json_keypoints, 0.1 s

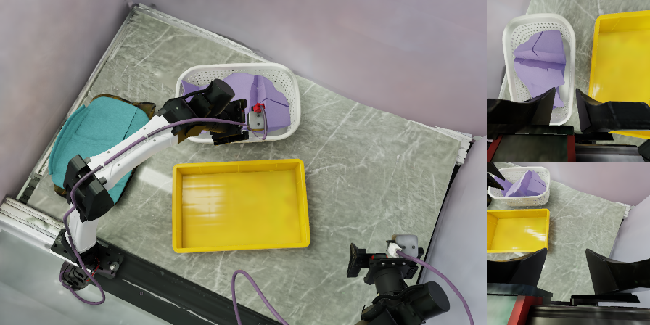R 295 -358 260, 81 39 -44, 43 -90 -2, 86. L 456 59 166, 41 -47 -78, -87 -47 -17, 45. Camera 87 -132 1241, 26 12 -96, 41 -91 0
{"right": {"points": [198.0, -405.5, 312.1, 272.1, -310.3, 260.5, 318.0, -406.3, 258.8]}, "left": {"points": [405.9, 115.4, 259.3, 427.6, 43.4, 160.4, 483.5, 73.8, 171.6]}}

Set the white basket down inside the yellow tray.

{"right": {"points": [198.0, -405.5, 312.1, 272.1, -310.2, 260.4, 317.9, -406.2, 258.7]}, "left": {"points": [402.4, 116.2, 257.9, 421.8, 46.1, 157.1, 478.2, 76.5, 167.8]}}
